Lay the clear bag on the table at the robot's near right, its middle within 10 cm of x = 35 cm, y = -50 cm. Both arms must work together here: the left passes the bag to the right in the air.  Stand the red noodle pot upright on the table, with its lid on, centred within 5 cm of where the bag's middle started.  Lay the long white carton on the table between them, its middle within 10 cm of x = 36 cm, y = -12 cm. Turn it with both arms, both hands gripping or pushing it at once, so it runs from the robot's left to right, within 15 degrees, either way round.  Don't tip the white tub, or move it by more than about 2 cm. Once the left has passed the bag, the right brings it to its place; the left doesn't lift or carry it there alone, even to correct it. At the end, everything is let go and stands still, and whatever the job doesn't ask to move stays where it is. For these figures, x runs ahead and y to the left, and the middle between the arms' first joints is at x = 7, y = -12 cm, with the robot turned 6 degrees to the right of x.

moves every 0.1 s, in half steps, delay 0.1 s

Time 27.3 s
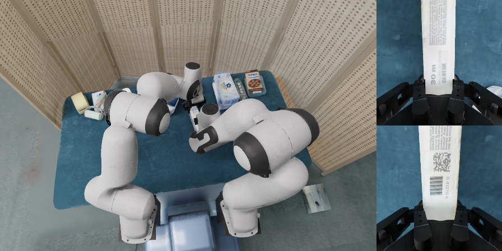C563 R525778364501600495595500532042e555625304 L508778415504599486405499468040e459648337

R514500493500456500490 L439498454503456499490
R512500497500456500490 L442498453503456499490
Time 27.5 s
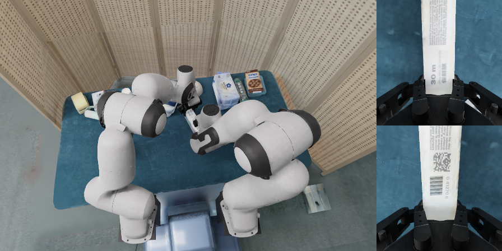C563 R527778363502600495588500548042e556625303 L501778411506599487412499452040e457644334

R511500500500456500490 L445498450501456498490
R507500503500456500490 L444498448501456498490
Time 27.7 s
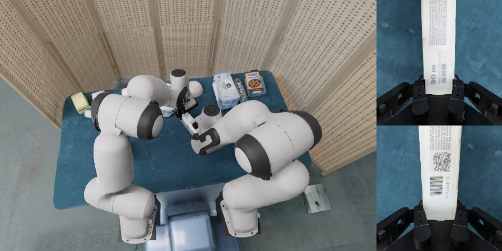C563 R528778363503600496579500562042e556625302 L495778406508599488421499438040e455640329

R505502504500456500490 L448498445501456498490
R503502508501456498490 L450496444503456499490
